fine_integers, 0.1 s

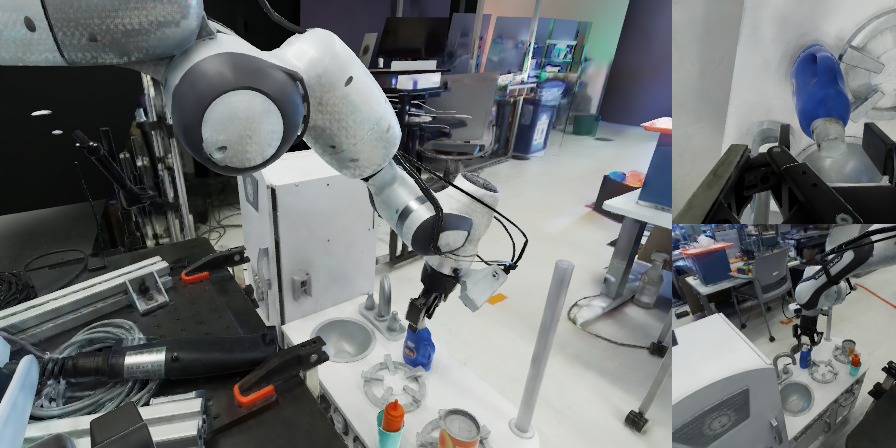R 703 80 118, -8 22 -97, -94 -33 0, 58. Camera 222 -418 647, 44 80 -41, 88 -48 0
70348,7985,11799,-24399,17278,2936,5784

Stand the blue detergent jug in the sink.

70062,7884,11673,-24446,17282,2952,5831
